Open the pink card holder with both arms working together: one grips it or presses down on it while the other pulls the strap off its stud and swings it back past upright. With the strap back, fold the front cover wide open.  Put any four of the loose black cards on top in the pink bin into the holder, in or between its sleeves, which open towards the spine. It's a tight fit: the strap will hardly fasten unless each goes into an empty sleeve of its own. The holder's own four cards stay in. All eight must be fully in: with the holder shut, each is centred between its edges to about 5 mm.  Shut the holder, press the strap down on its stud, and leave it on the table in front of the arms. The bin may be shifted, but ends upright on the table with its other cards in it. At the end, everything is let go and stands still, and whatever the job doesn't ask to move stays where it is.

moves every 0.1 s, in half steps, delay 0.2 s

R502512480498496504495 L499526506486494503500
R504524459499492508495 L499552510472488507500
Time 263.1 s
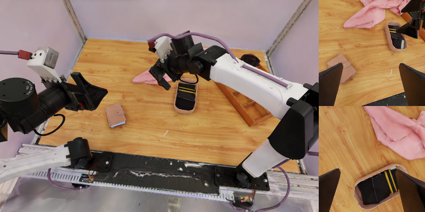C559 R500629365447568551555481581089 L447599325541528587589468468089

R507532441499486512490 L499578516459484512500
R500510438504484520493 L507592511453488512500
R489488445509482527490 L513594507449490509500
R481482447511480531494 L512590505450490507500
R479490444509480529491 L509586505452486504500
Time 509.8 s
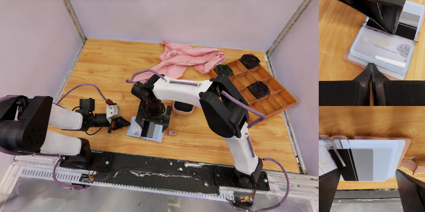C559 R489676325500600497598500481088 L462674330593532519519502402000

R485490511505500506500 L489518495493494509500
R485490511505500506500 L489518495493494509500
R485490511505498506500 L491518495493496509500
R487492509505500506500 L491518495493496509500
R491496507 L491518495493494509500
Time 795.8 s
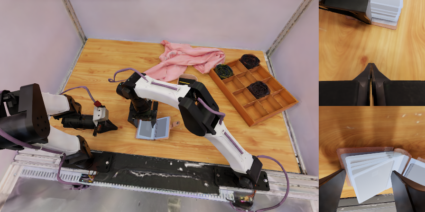C559 R480678329511599498599489492071 L449671323590542512513501401000

R500504496
R500504496
R500504496
R500504496
R500504496
R500498496499500506500
R500492496499500512500
R502488496500500524500
R504482496501500534500
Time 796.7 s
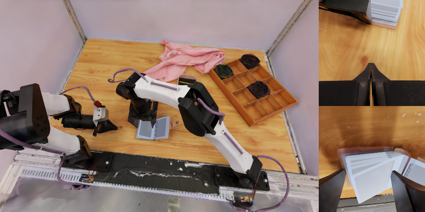C559 R480678329511599498599489492071 L449671323590542512513501401000

R502480496499500538500
R502476498497500538500
R500478496497498536500
R499478494495496537500
R499480494497496534500
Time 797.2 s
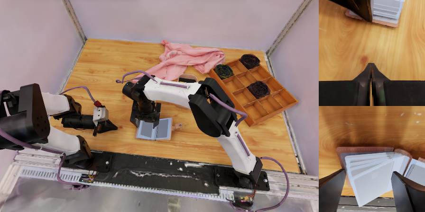C559 R480678329494600503599506490071 L449671323590542512513501401000

R501482494497494532500
R501482494497494530500
R501484494497494530500
R503486492496494522500
R503488492495494516500
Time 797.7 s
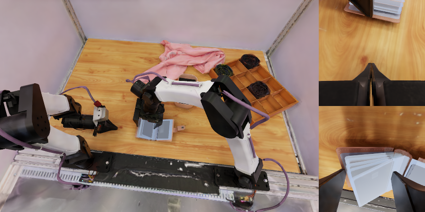C559 R481676329479598503597521490071 L449671323590542512513501401000

R503490494495494511500
R504490496497494510500
R504490496497494508500
R503490494497494508500
R503490494497494508500
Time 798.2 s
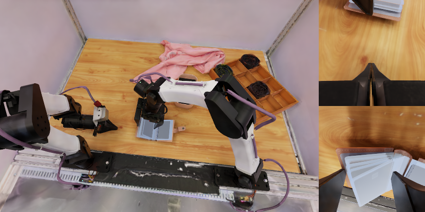C559 R481676329475597503596525490071 L449671323590542512513501401000

R504490496499496506500
R504490498499496506500
R504490498498496504500
R504490498498496504500
R504490498498496504500 L529504489500504498500
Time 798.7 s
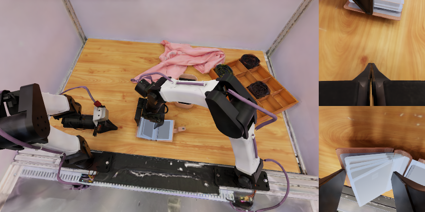C559 R481676329474597502596526490071 L449671323590542512513501401000

R504492496498496504500 L556506479500510498500
R504492496 L556506479502508498500
R504492496 L562504496501514494500
R504492498 L562504514499514490500
R504494498 L555504513497516490500
R504494500 L553502511499512490500
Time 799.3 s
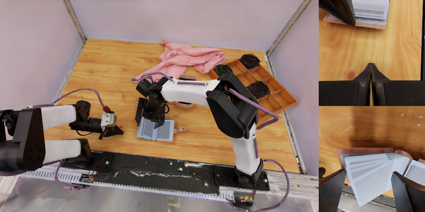C559 R481676329472596501596528491071 L458673318590544501500502400000

R502494500 L548498518503506492500
R502494500 L541498512503506492500
R500492500503502506500 L537498511501502492500
R500490502503502514500 L531498513501498494500
R500490502504502518500 L531498511502498496500
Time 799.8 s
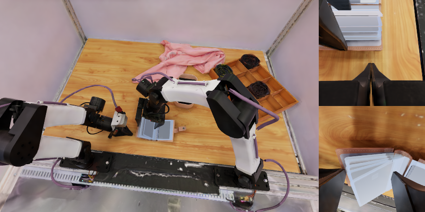C559 R481676328472596500596528492071 L466674317590542491490499400000

R493490507502502522500 L529498509
R483490512504502522500 L519500512504496498500
R479490514504502524500 L515500515504494500500
R481490514504502526500 L515502515506494499500
R479490514504502522500 L513502513506494499500
